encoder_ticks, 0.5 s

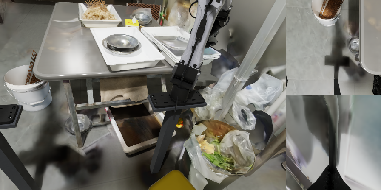R joints -45 92 54 -31 -27 42, 297 -494 84, 55 9 -83, -83 -11 -55, 2. L joints 13 78 98 -83 6 11, 279 357 313, 46 0 -89, 0 -100 0, 94. Camera -414 -17 427, 72 -27 -64, -25 -96 12
1542,3092,2668,1692,1739,2528,2,2193,2932,3163,1101,2116,2171,94

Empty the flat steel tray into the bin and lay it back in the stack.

1560,3146,2664,1713,1797,2526,0,2193,2932,3163,1101,2116,2171,94
